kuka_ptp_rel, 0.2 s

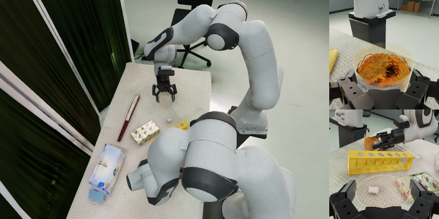R joints -11 35 -8 -112 48 87 143, 455 -210 113, -35 86 -37, 86 45 23, 81. L joints -12 35 7 -132 -44 101 128, 269 78 28, -71 -59 -39, -64 77 0, 78. Camera 319 378 1002, 12 -51 -85, -97 -24 0

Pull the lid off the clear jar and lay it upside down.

R: PTP_REL {A1 -0.25, A2 3.81, A3 -1.05, A4 3.40, A5 -3.06, A6 -1.47, A7 2.30}
R: GRIP(41.3)
L: PTP_REL {A1 -0.02, A2 0.04, A3 0.08, A4 0.04, A5 0.01, A6 -0.04, A7 0.02}
L: GRIP(37.9)
